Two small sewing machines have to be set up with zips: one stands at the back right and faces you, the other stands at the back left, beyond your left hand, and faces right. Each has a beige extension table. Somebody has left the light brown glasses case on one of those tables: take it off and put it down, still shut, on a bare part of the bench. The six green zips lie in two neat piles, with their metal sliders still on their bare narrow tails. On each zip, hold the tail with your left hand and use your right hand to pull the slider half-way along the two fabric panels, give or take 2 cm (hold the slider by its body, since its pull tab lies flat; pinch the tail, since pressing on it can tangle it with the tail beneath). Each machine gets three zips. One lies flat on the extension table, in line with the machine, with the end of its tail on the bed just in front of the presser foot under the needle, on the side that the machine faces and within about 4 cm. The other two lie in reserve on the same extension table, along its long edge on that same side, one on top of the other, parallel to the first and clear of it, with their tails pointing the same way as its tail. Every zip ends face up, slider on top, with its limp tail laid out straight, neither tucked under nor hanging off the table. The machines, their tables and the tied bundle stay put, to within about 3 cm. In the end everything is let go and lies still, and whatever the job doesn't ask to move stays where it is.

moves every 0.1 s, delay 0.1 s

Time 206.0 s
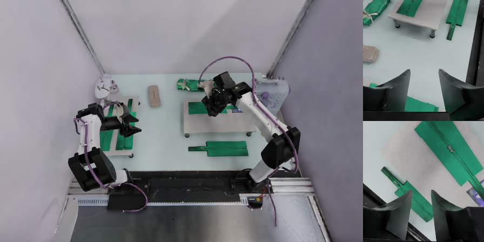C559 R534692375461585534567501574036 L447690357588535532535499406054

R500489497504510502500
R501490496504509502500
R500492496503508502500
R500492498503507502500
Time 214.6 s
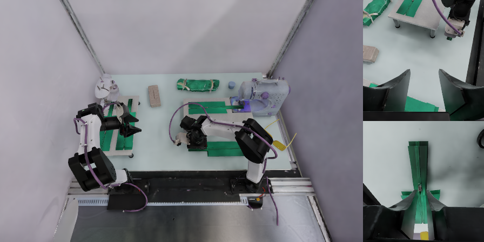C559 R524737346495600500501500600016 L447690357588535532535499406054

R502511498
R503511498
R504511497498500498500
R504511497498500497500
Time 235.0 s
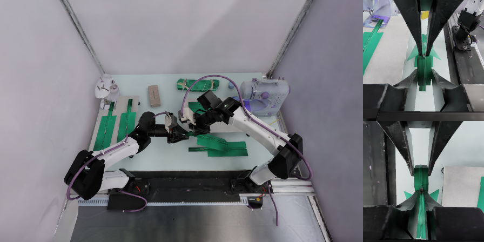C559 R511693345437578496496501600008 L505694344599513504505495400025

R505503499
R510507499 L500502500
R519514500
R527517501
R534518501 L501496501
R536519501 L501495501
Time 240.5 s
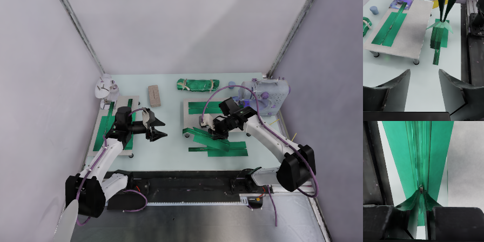C559 R535707346444583504510501600008 L477692352595523521522499402054

R509496503497520484500 L461499497496499504500
R509498504496521484500 L461499496495499503500
R508498505495521485500 L464498496495499502500
R508497506495523485500 L465496495496499501500
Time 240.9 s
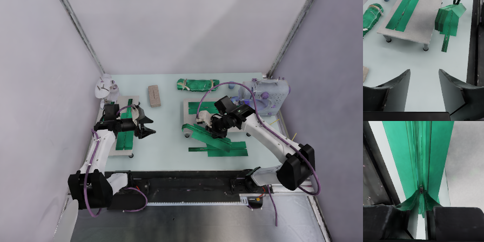C559 R535704347454588510525502597008 L463691356591531528529501404054

R508495506495525484500 L466495495496498500500
R508495506495527484500 L471493495497498499500
R508495506494529484500 L476493496497498499500
R510496506494530484500 L486494494497499498500
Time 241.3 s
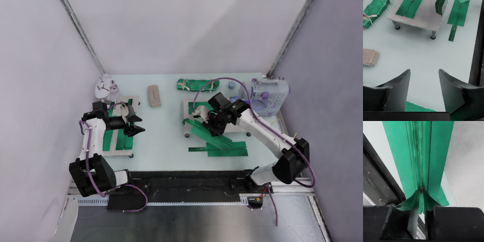C559 R534701349465593514544504590008 L450691358587536533534502406054

R511496506494531485500 L492495495497500498500
R511497506494531486500 L496497495497500498500
R511497505494531487500 L499498496497500497500
R510497505494531488500 L500498497497499497500
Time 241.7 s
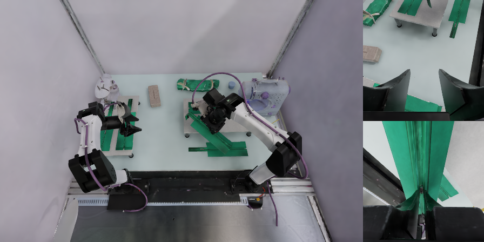C559 R534699351476596515566505575008 L447690357587537532534503406054

R510498505494530489500 L500498498496499496500
R511498505494531489500 L500498498496499496500
R512499506495531490500 L500498498496499496500
R512500506495531490500 L500498499497499497500
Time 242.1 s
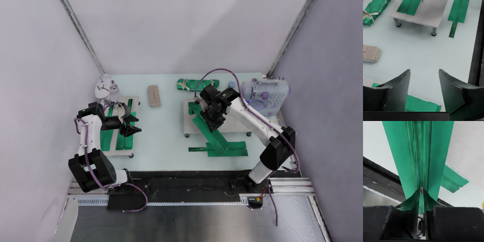C559 R533698352484598513583506555008 L447690357587537532534502406054

R513500507496531491500 L501497499499499497500
R513501507496532491500 L501496500
R512501507496532491500 L501497500
R512501507497532492500 L501497500
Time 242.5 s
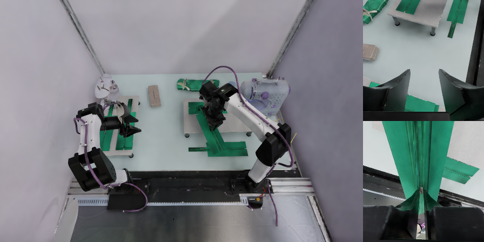C559 R533697354490599511595507530008 L447690357587537532535499406054

R512502508497532492500 L502497501
R513502508498532492500 L502497501
R513503508498531492500 L501498501
R513503508498531492500
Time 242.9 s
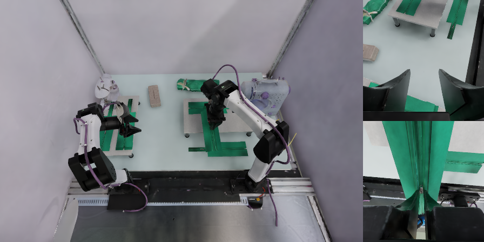C559 R534696356493599510600507502008 L447690357588536532535499406054

R514504508498531492500
R514504509498532492500
R515504509498531492500
R516504509498531492500
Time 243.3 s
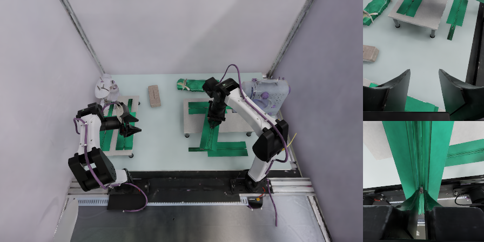C559 R534696357496600508596506474008 L447690357588535532535499406054

R517504510498531492500
R518505510498531492500
R519506510498531492500
R519506510498531492500
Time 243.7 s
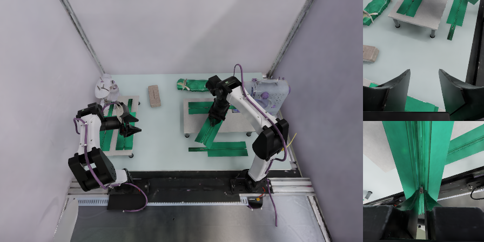C559 R536696360497600507585506448008 L447690357588535532535499406054

R520507510498531492500
R522508510497531492500
R523509510497531492500
R525510510496531492500
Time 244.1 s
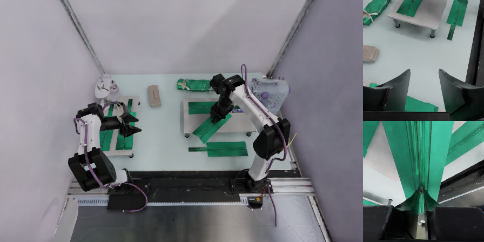C559 R538696364498600506567506426008 L447690357588535532535499406054

R526511509496530492500
R527512509496530492500
R529513509495530492500
R531515509495530493500
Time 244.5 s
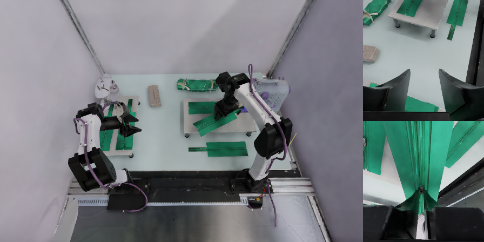C559 R543696368499600506544506410008 L447690357588535532535499406054

R531516508494528493500
R526517504494522492500
R522516504494518493500
R520516502494515493500
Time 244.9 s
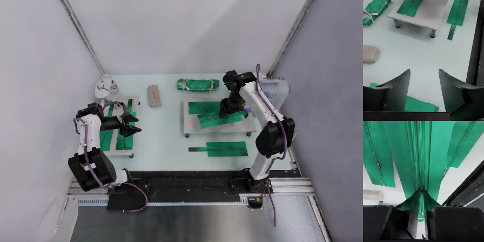C559 R549697372500600505520505402008 L447690357588535532535499406054

R521516502494513493500
R520515501495511493500
R518514500495509493500
R517515499495508493500
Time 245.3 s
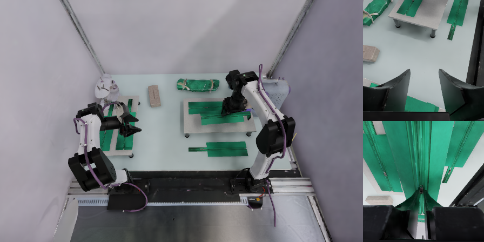C559 R552698374500600504509504400008 L447690357588535532535499406054

R518515499495508493500
R517515499495507493500
R516515499495506493500
R514514497495504493500
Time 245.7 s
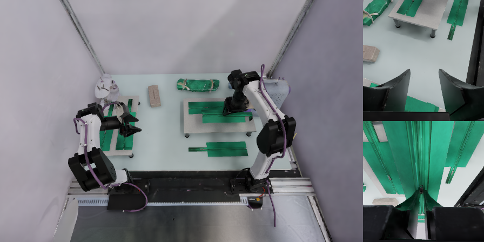C559 R553698375500600504502504400008 L447690357588535532535499406054

R512514496495503493500
R512514495495502493500
R511514495494502493500
R511513495494501493500
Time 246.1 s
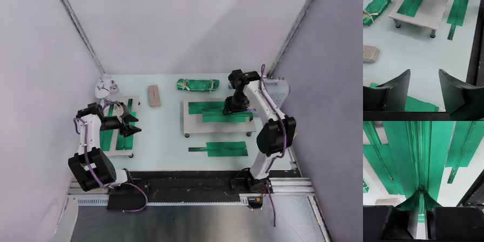C559 R554698376500600504500504400008 L447690357588535532535499406054

R511511495495501493500
R510508495496501494500
R507503494498500496500
R504500496
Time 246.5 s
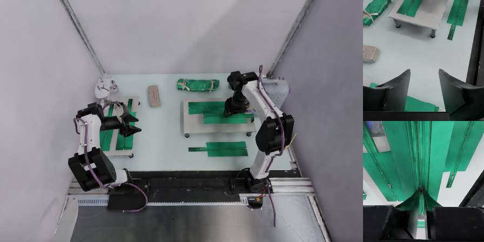C559 R556702376505600500499500400008 L447690357588535532535499406054

R502499497
R500498499
R499498499
R499498500
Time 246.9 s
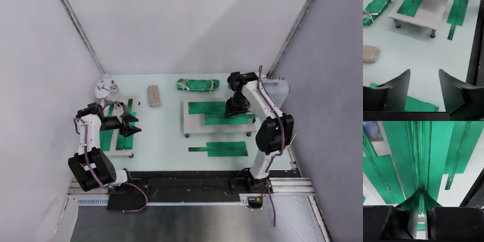C559 R557702375507600499499499400008 L447690357588535532535499406054

R499498500
R499498500
R499498500
R499498500
R499498500
R499498500
R499498500
R499498500
R499498500
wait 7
R498505501
R496510501500500501500
R489515502
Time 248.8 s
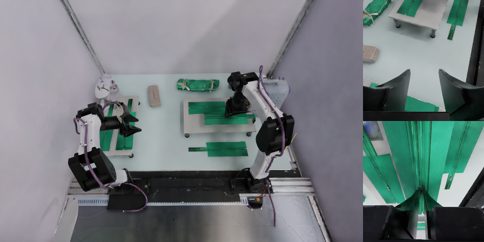C559 R557702374507600499499499400008 L447690357588535532535499406054

R482517504
R476515506
R470515506
R469516506
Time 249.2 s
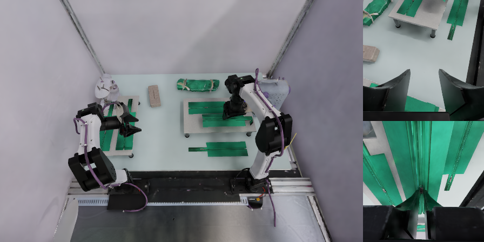C559 R553706374506600499501499400008 L447690357588535532535499406054

R470520506
R473525505499503500500
R476528505498503500500
R480526505498503500500
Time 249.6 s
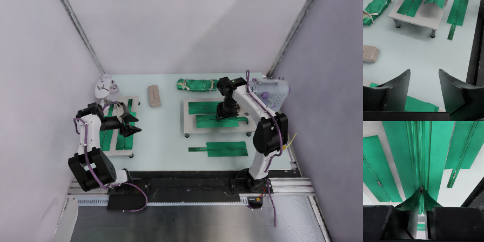C559 R546709374505600501502501400008 L447690357588535532535499406054

R483523506498503500500
R486520505499503500500
R488520504498503499500
R489519503498503499500
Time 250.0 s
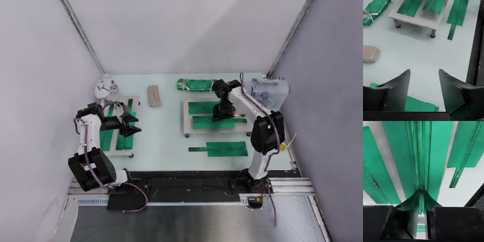C559 R542712375504600501501501400008 L447690357588535532535499406054

R490519503498502499500
R491520503
R492519502
R493517502498502499500
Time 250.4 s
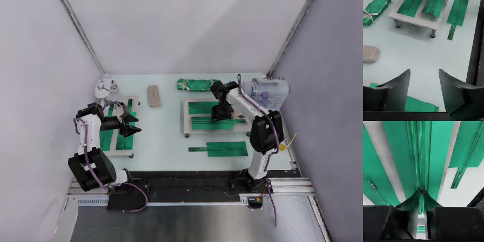C559 R540715375504600501500501400008 L447690357588535532535499406054

R493516502
R494514501
R494514501498501499500
R495513501497501499500
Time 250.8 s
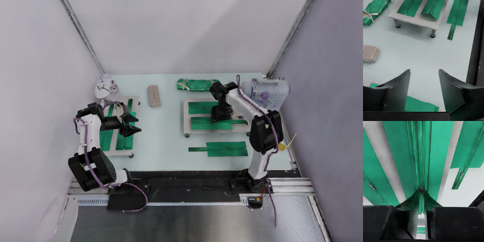C559 R540716375504600501500501400008 L447690357588535532535499406054

R495512501497501499500
R495512501497501499500
R495511501498501499500
R496509501
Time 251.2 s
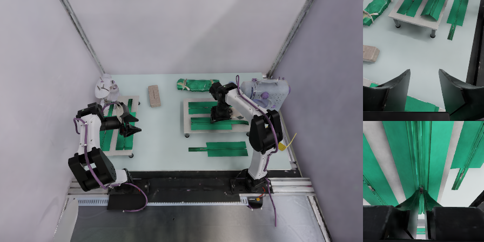C559 R539717375504600500500500400008 L447690357588535532535499406054

R496505501
R499501501
hold
hold
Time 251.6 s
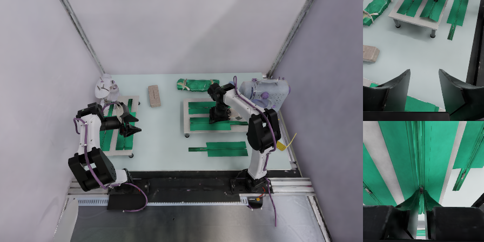C559 R538719375505600500499500400008 L447690357588535532535499406054

hold
R501501500499500499528
R501501500499500499528
R501500500499500499523
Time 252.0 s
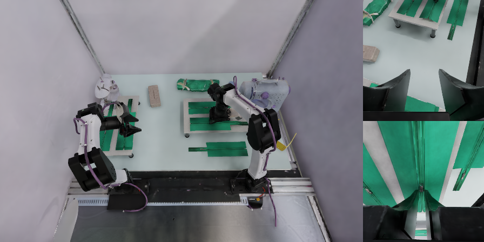C559 R538719375505600499499499400023 L447690357588535532535499406054

R501499500
R500497500
R500497500
R500497500
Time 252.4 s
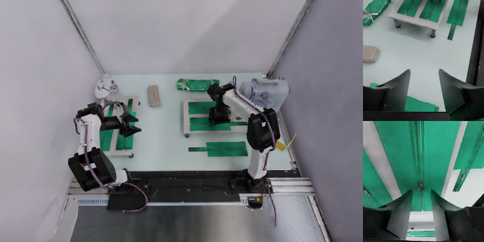C559 R538720375505600499499499400035 L447690357588535532535499406054

R500497500
R500497501
R500492501
R500487501
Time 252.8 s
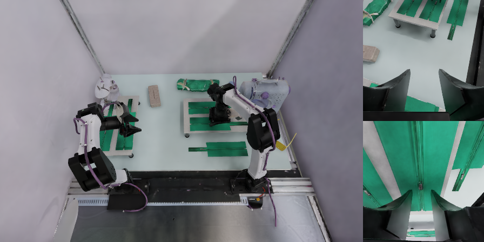C559 R538719375505600498499498400035 L447690357588535532535499406054

R500478501
R501473499
R502472496500492499500
R503475492499484498500
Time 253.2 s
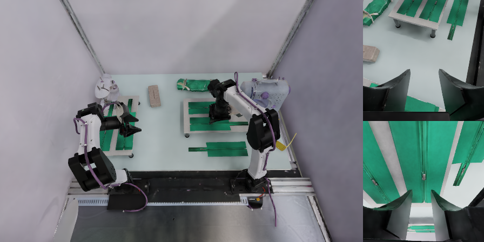C559 R538712377504600501499501400035 L447690357588535532535499406054

R504478489499476497500
R504479488500471496500
R504481488501469495500
R505482488502468494500
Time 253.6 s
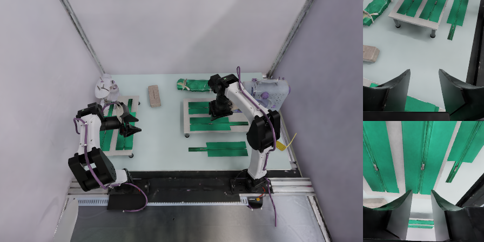C559 R537705375505600502516501401035 L447690357588535532535499406054

R505482489503468493500
R506481490504468492500
R506480491506468492500
R507480492507468491500
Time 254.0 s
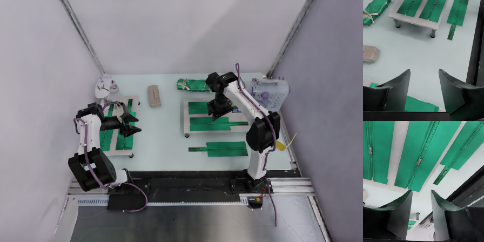C559 R537700372509599506542501409035 L447690357588535532535499406054

R508479492508469491500
R508476493509469491500
R508474493511470491500
R509473493512470491500
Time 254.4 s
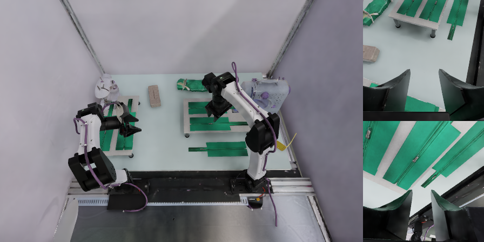C559 R537698370514598512565500424035 L447690357588535532535499406054

R509475493512470491500
R509477494513471491500
R509482496512473491500
R509487497511476492500
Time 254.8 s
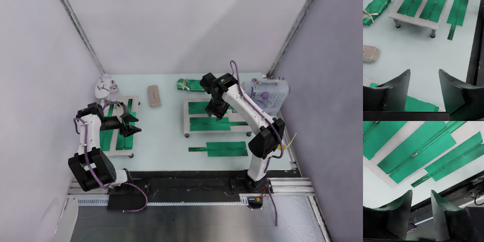C559 R538691366516596524583500444035 L447690357588535532535499406054

R508490500510480494500
R507492502510484495500
R505493504509488497500
R503494505508490498500
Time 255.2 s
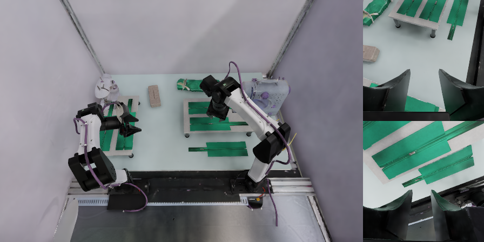C559 R539689364516594531591498459035 L447690357588535532535499406054

R502495506507493499500
R502497506506495499500
R502497505506497499500
R502496504506497500500
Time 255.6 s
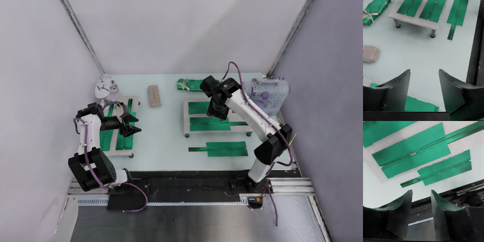C559 R540689364516593534593497464035 L447690357588535532535499406054

R502496504505498500500
R501496504504499501500
R500498503
R500502502
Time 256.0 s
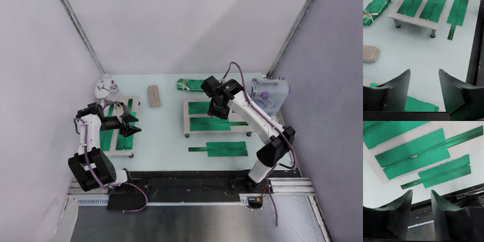C559 R540687365515591539594499466035 L447690357588535532535499406054

R500502500
R501502500
hold
hold
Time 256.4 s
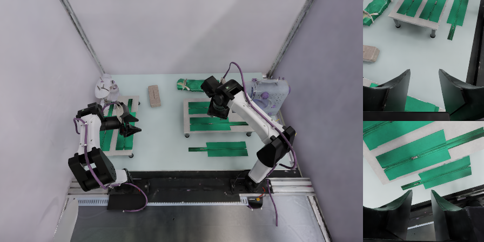C559 R540687365515591539594499466035 L447690357588535532535499406054

R499502498498496500480
R498504497497492500480
R495506495496484501485
R492508494495478502500
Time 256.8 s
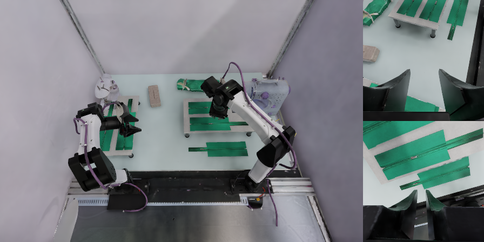C559 R540688365515591539595498469016 L447690357588535532535499406054

R488507493494473503500
R486505492494471504500
R485506492494470504500
R485507491493469504500
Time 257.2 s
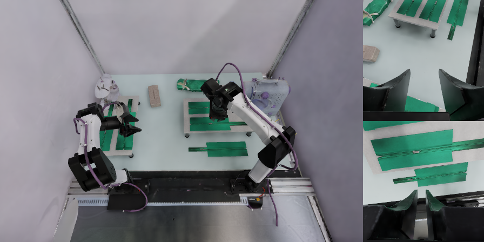C559 R539691363507593536600496491016 L447690357588535532535499406054

R485507491493469504500
R484506491493469503500
R484508490493469503500
R484509490493469502500
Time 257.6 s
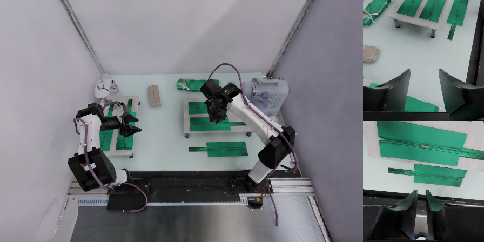C559 R536693361498595531598496518016 L447690357588535532535499406054

R484512489492469501500
R483512489492468501500
R482515488492468500500
R482517488491468499500
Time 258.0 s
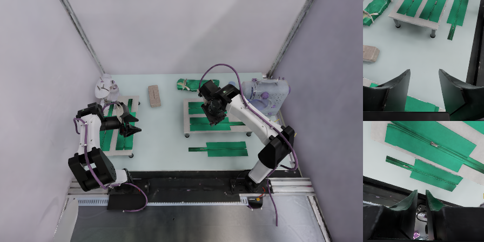C559 R534694359491596525590497544016 L447690357588535532535499406054

R483519488491468498500
R483519488491468498500
R484519487491469498500
R485519485491469498500
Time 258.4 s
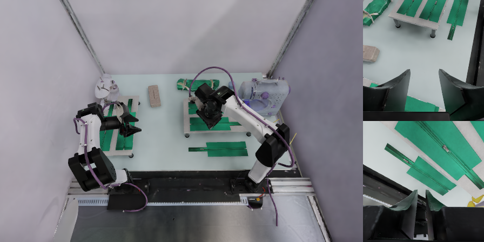C559 R531698357489598518574496567016 L447690357588535532535499406054

R485520484491469497500
R486520483491469496500
R486521483492469496500
R488522483492469496500
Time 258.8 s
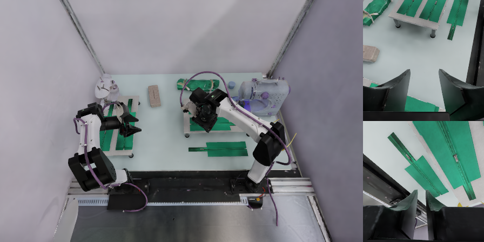C559 R528701354489599512552496585016 L447690357588535532535499406054

R489523482492470495500
R488523484492470495500
R487527484493470495500
R487531483493470495500
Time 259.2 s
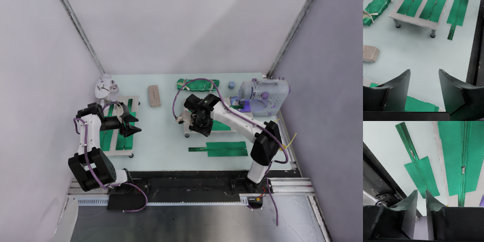C559 R527706350493600506526496596016 L447690357588535532535499406054

R489540485494477497500
R489547488495484498500
R490551492496490500500
R489538495497494501500
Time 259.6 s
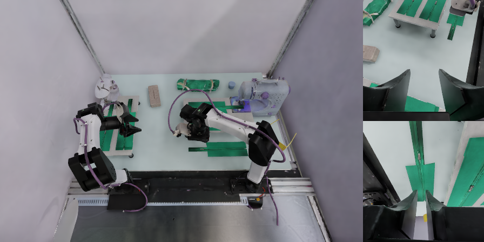C559 R526716346498600501505499600016 L447690357588535532535499406054

R488534497498496502500
R488530498498498503500
R491532497497498502500
R493532495496499501500
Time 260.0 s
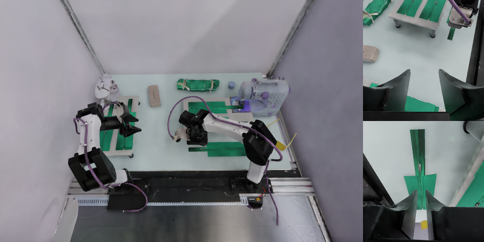C559 R524725346497600502501498600016 L447690357588535532535499406054

R493527495496499501500
R493523495497499502500
R493519495497499502500
R494518494496499501500
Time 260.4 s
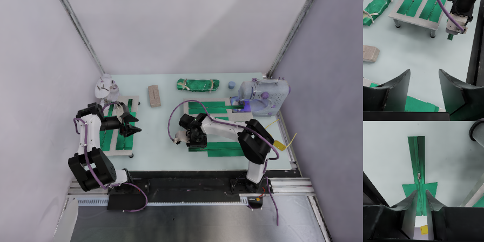C559 R524732346497600502501498600016 L447690357588535532535499406054

R495518494496499500500
R496516493496499500500
R497516492495499500500
R497515492495499500500
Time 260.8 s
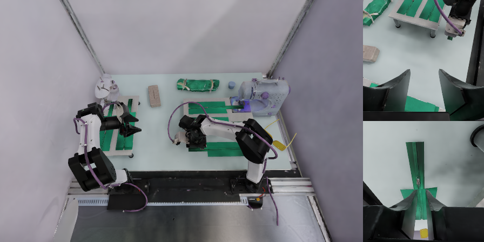C559 R523735346496600503501498600016 L447690357588535532535499406054

R497513493495499500500
R498512492495499499500
R498509492495499499500
R498508492495500500500
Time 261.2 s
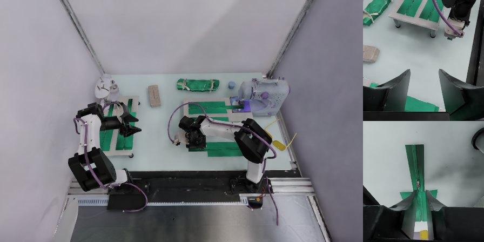C559 R523736346496600503501497600016 L447690357588535532535499406054

R498508492495499500500
R498508492495499500500
R499507492496499500500
R499505493496500500500
R499502495
